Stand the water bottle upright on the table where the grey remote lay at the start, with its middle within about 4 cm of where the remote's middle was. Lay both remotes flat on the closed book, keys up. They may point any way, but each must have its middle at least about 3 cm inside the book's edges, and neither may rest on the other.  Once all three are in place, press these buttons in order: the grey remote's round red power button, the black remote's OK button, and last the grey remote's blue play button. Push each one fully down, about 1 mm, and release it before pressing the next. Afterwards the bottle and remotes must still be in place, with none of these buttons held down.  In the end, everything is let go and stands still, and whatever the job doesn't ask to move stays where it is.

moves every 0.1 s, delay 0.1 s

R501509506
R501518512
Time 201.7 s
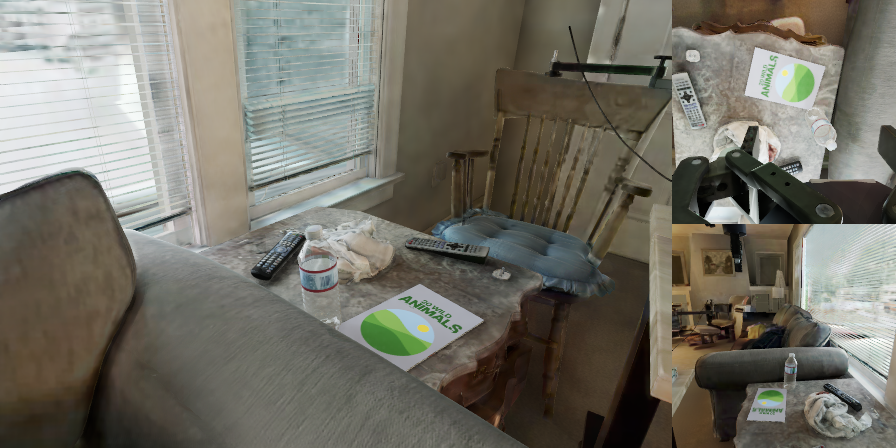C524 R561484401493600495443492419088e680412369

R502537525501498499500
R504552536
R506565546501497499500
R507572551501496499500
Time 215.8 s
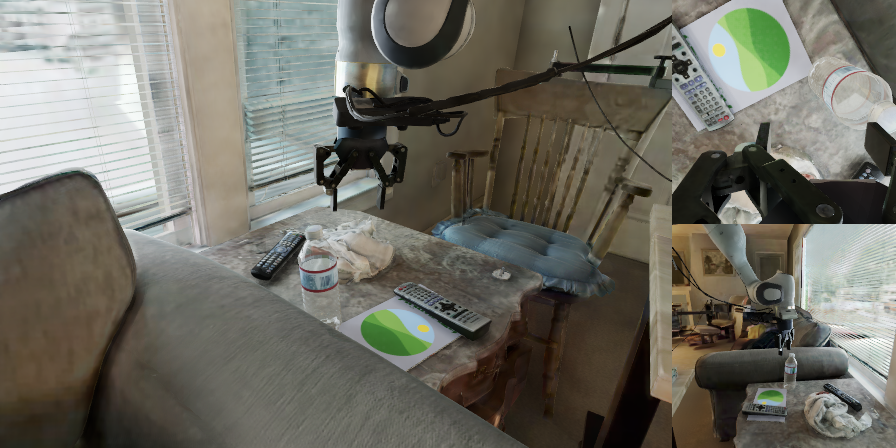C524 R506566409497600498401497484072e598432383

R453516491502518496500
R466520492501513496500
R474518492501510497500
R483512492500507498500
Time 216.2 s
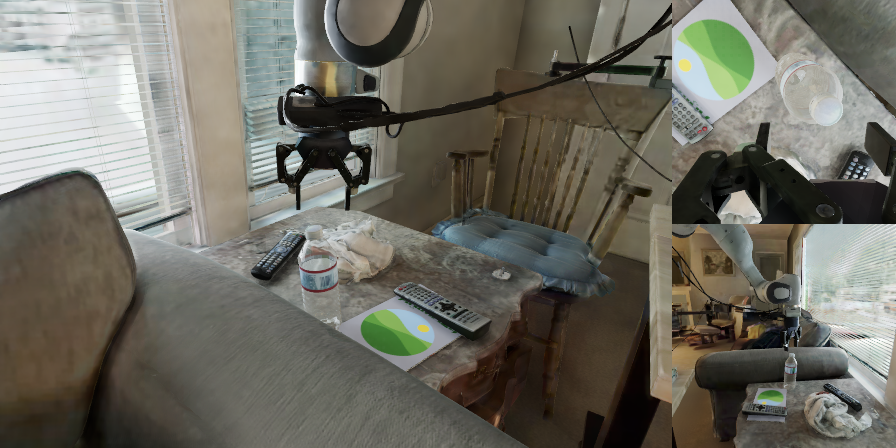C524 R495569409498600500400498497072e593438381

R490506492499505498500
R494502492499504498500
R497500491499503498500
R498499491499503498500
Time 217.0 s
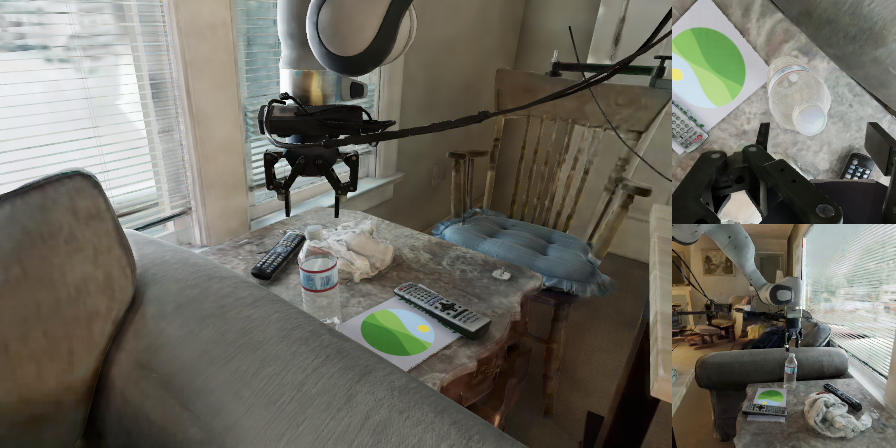C524 R493571407500600500400500501072e590442380

hold
hold
R501499502
hold
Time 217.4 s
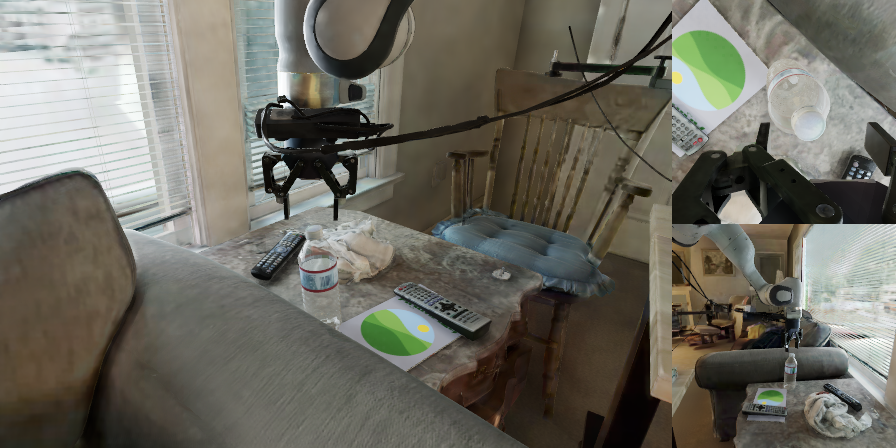C524 R492571407500600500400500502072e590443379

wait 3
R501506499
R502513499
R503519499
R502524499
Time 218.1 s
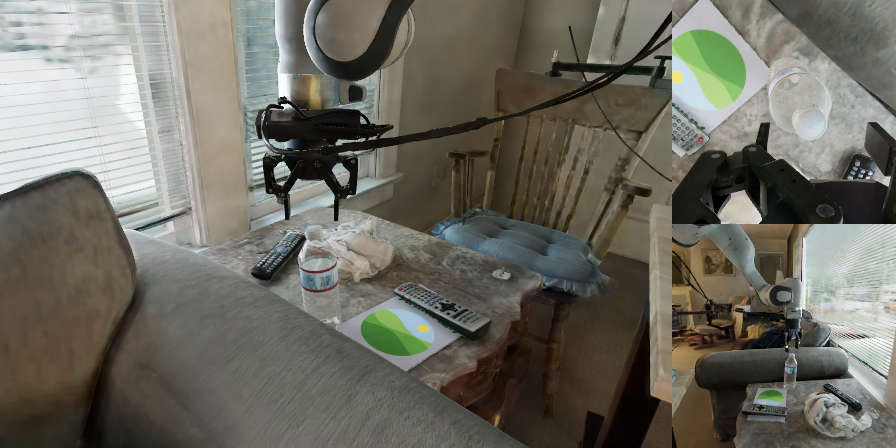C524 R493573407501600500400501502072e589444379

R501524499
R498522500
R496516501499499503500
R495509501499499503500
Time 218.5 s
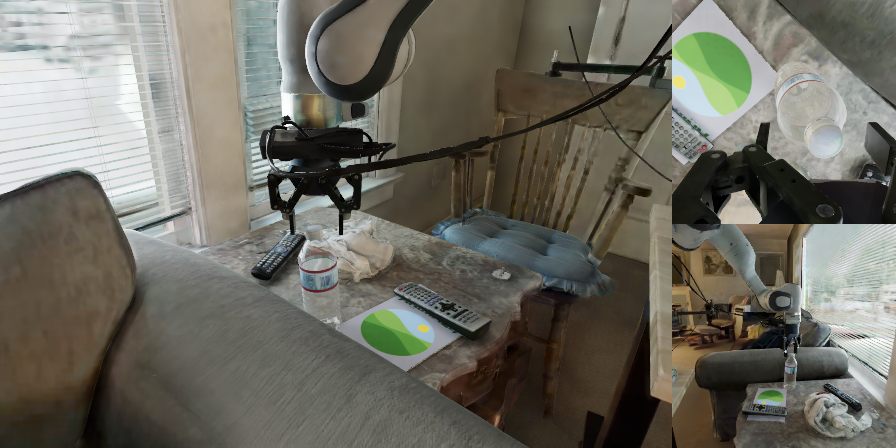C524 R495579406503600500400503503072e588446378

R495505502499498503500
R494502502500498503500
R494502501500498503460
R494502501500498503460
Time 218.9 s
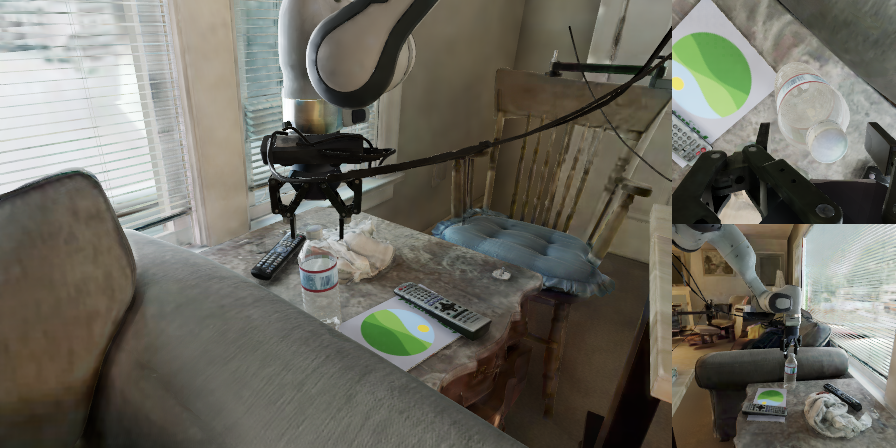C524 R494579407502600500400502503069e587446379

R496502501499498502460
R498502501500499501460
R500502501500500501460
R500501500500500500461
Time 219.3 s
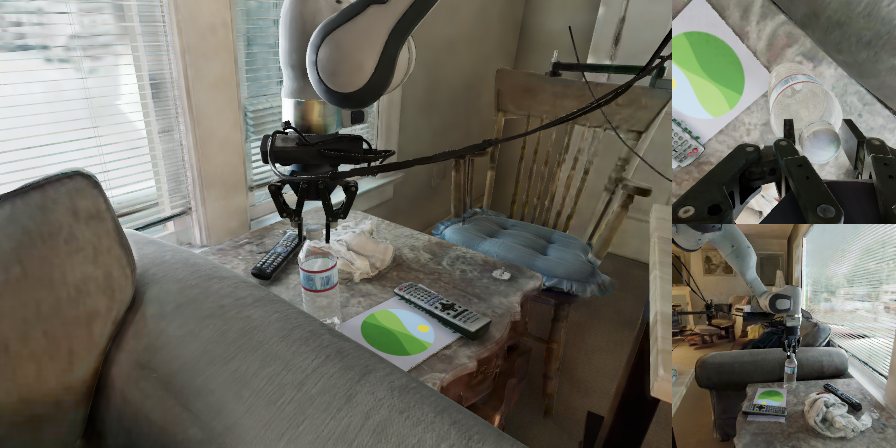C524 R493580407500600500400500502033e587447380

R500501499500500500468
R500502499500500500469
R500502499500500500469
R500502499500500500469
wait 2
R500502499
R500502499
R500490499
R500478499
R501455499
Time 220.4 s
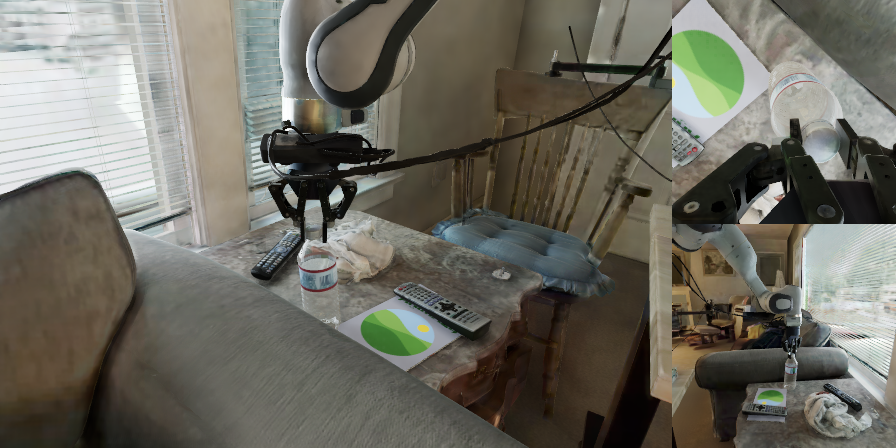C524 R493579407500600500400500502030e588445380

R502432499
R518422513500500499471
R536419527500500498471
R558440543501501498471
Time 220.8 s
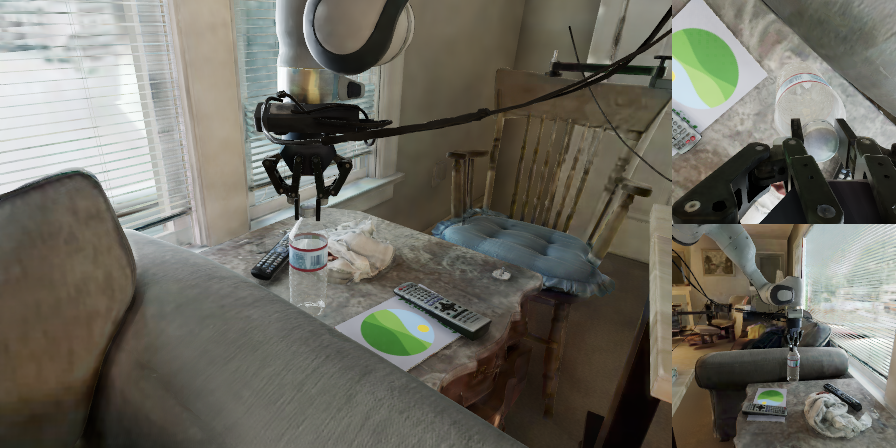C524 R491565410497600500400497501029e592439381

R575463553
R584481556500500497490
R584490558
R581491557
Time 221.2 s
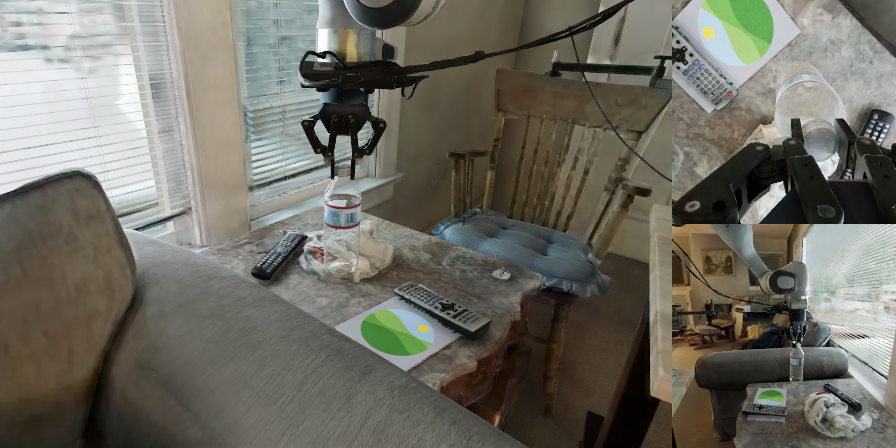C524 R510559429500600500400500502029e601429387

R578489555
R575486554
R574485553
R572485553
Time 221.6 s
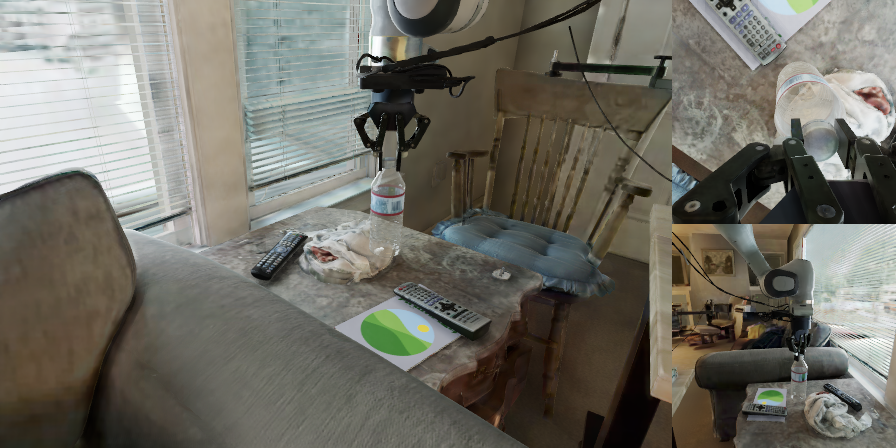C524 R531561448501600501400501502029e608424394

R571486553
R570486554
R569487554
R564496550
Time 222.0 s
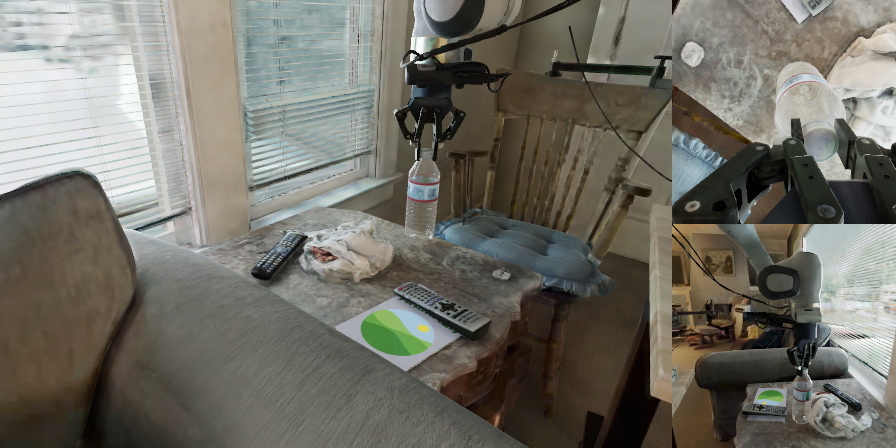C524 R552561467501600500400501502029e614421401

R559505546
R541520530
R524533516
R508538505
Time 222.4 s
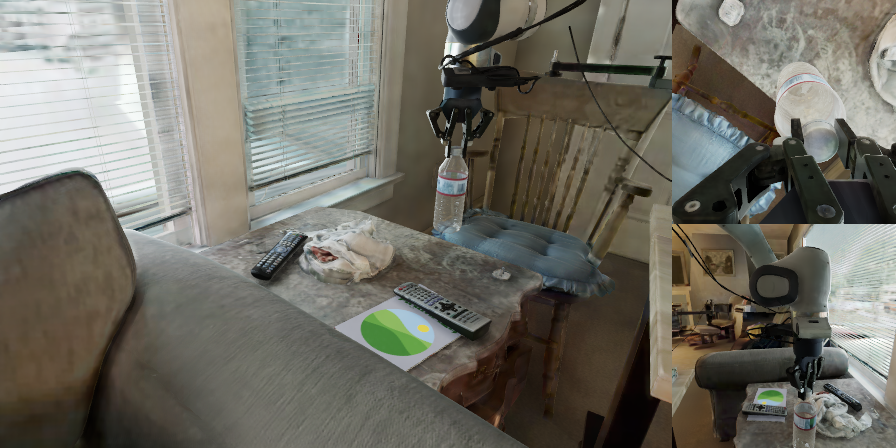C524 R568566480500600500400500502029e615423408

R499538500
R496527500
R495515503
R495502506
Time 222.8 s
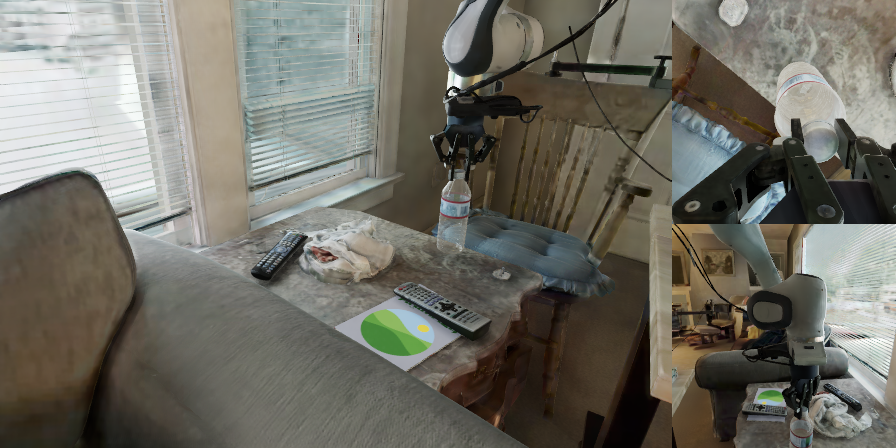C524 R569579478501600500400501501029e610427411

R495494507
R497493505
R498494504
R498494503
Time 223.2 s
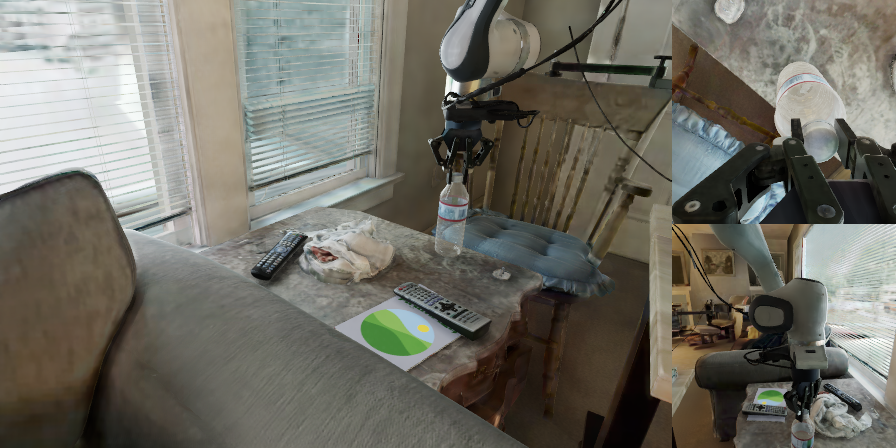C524 R568579479501600500400501501029e609429412

R497494503
R498494502
R499495500
R501496499
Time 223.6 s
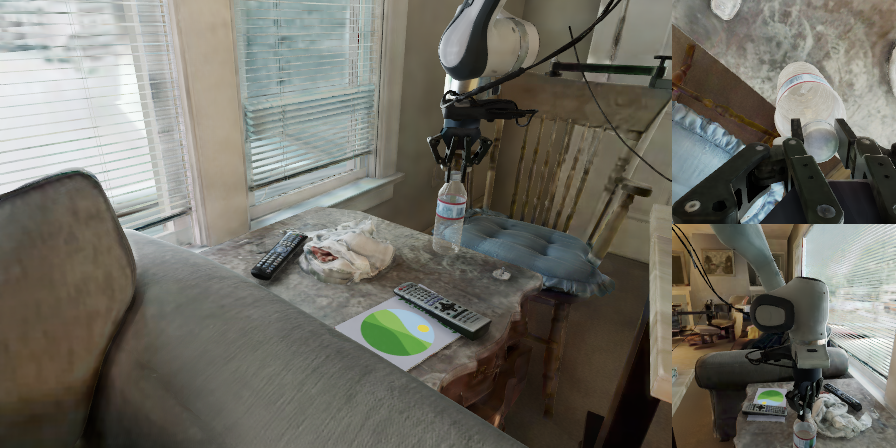C524 R567578480500600501400500501029e609429412

R501497498
R502497498
R502497498
R502497498
R502497498
R502498497
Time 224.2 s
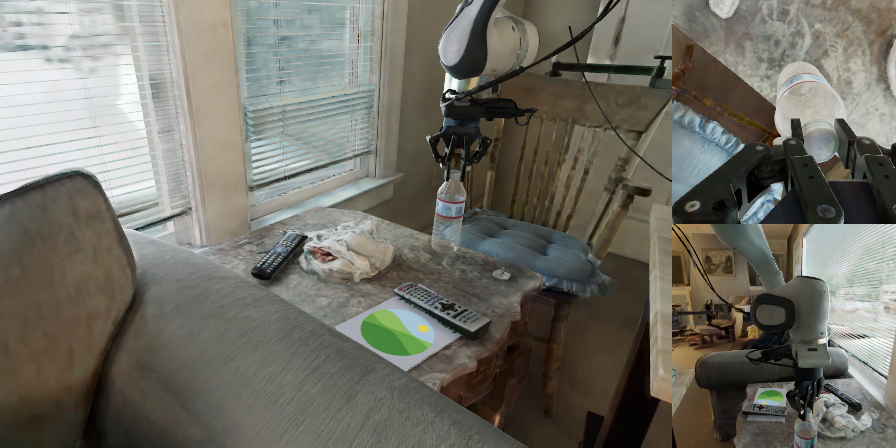C524 R567578481499600501400499501029e609428412

R502499497
R502500497
R501500498
hold
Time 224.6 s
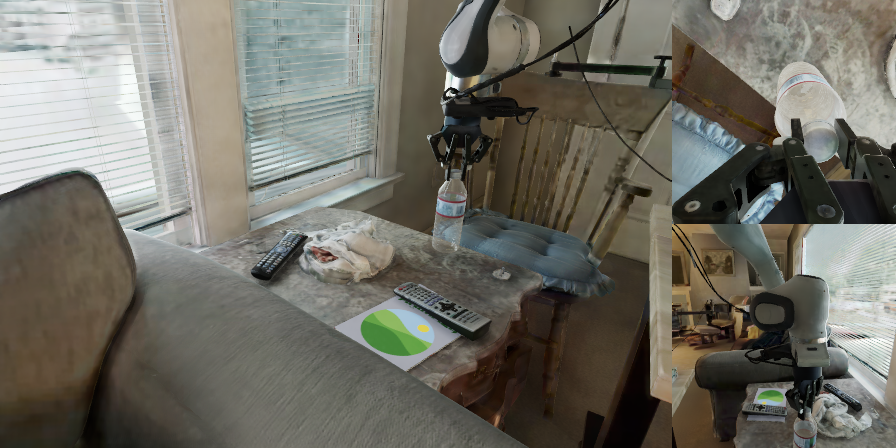C524 R567577480500600500400500501029e609428412

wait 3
R500502500
R500505500
R500507500
R500508500
R499510501
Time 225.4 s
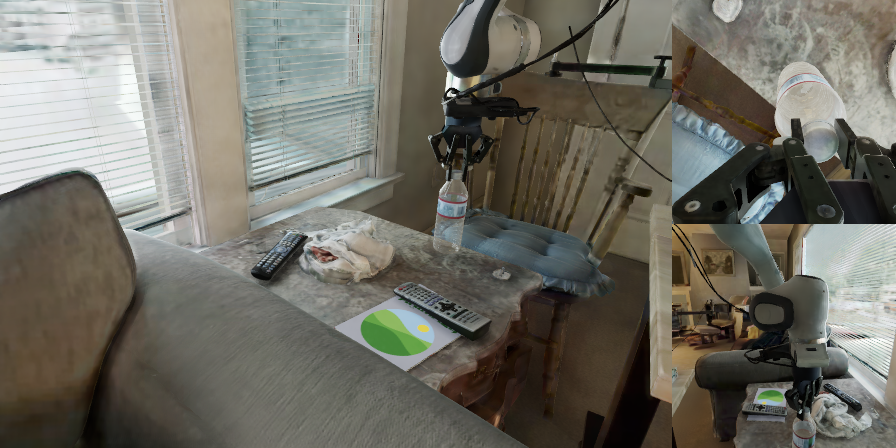C524 R568578480500600500400500501029e609428412

R498511501
R498510502
R498510502
R498509503500500500540
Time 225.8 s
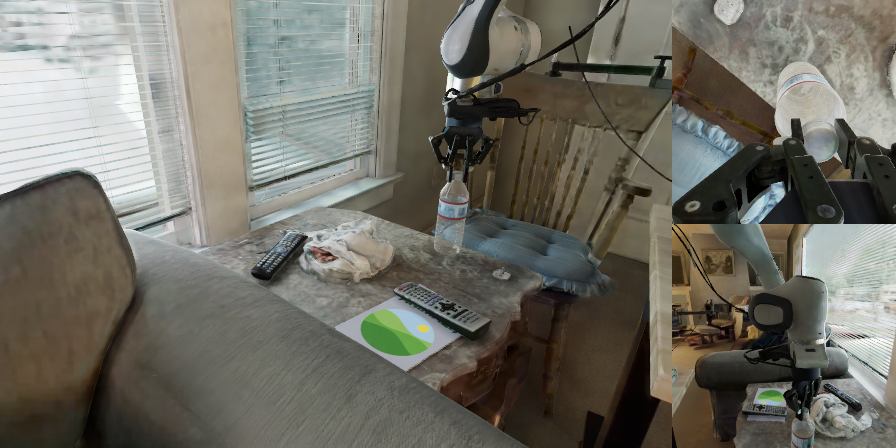C524 R568578479500600499400500501029e609428412

R498509503500500500540
R497509504501500500540
R497509504501500500533
R498509504501500500523
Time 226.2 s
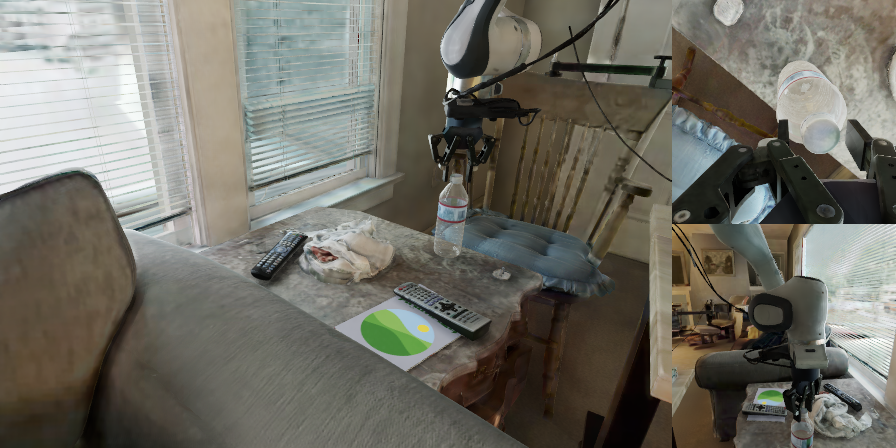C524 R568578479499600499400499501056e609428412

R499508504501500499514
R499506504501500499505
R499504503
hold
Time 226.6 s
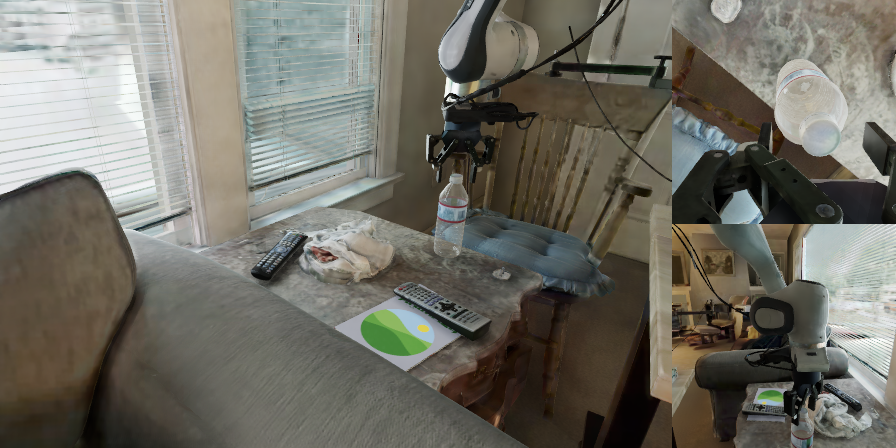C524 R568581480500600500400500501070e608430413

hold
R500498499
R500498499
R501498498
R501498498
R501487498
R501475498
R489459495500502501500
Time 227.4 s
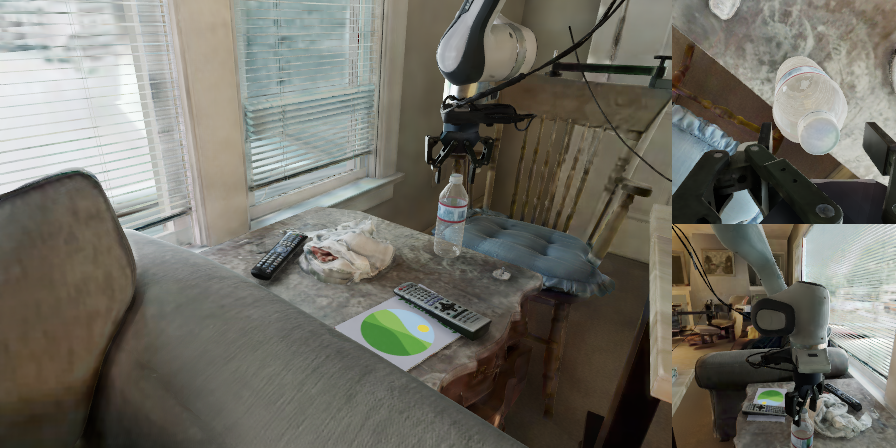C524 R567580481500600500400500501070e608429412

R479447490500503501500
R456458479499505503500
R438474472499506504500
R428496470499507504500
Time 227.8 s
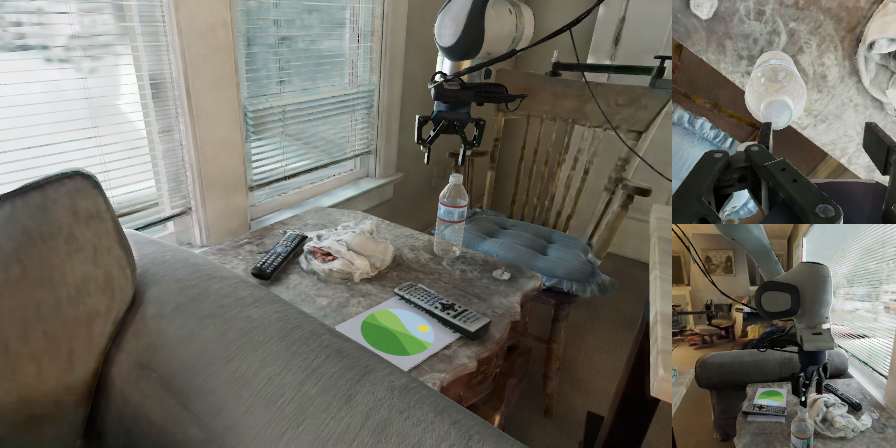C524 R555568479495600502400495505070e610426408

R424514471499508503500
R423528475499509503500
R422538480500509503500
R421542483501509503500
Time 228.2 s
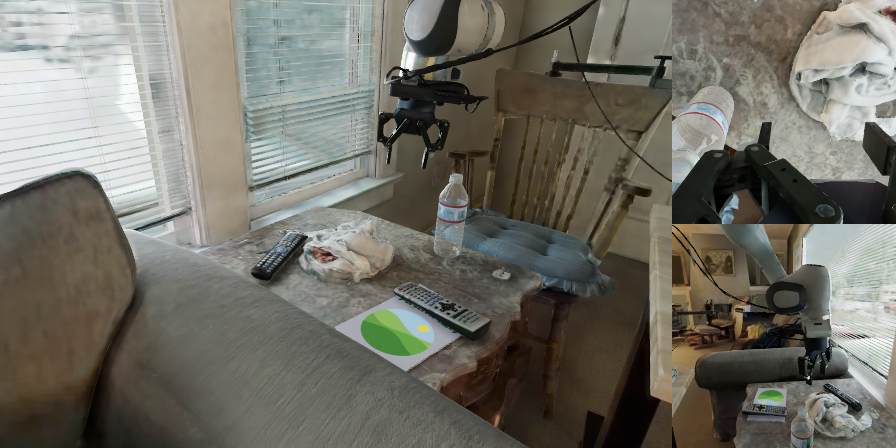C524 R532570468489599502401489512070e603431405

R419544485501509504500
R417543485502509504500
R416542485502509505500
R415542485502509505500
